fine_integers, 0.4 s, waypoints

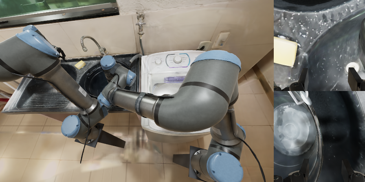R 342 264 98, 7 18 -98, -52 -83 -19, 45. L 457 778 153, 0 0 -100, -98 21 0, 53. Camera -25 -95 819, 44 23 -87, 25 -96 -13
34218,26356,9779,-28339,8124,-191,4485,45695,77784,15318,19685,-24418,24,5346

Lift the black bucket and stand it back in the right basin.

34155,27071,8844,-28304,8165,-61,4440,45695,77776,15305,19681,-24419,22,5397
